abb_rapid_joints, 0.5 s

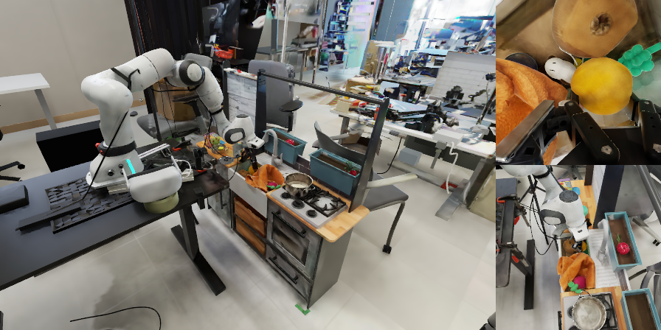R joints 12 73 -13 -90 22 170 18, 662 -44 82, 17 -12 -98, 51 86 -2, 52. Camera -124 -1055 890, 50 69 -52, 81 -59 0
MoveAbsJ [12.3,72.5,-13.5,-89.6,22.4,169.9,17.9], vmax, fine, tool0;
g_MoveTo 52.2;

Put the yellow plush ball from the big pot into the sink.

MoveAbsJ [12.5,72.7,-13.8,-90.0,23.5,171.5,18.8], vmax, fine, tool0;
g_MoveTo 12.6;
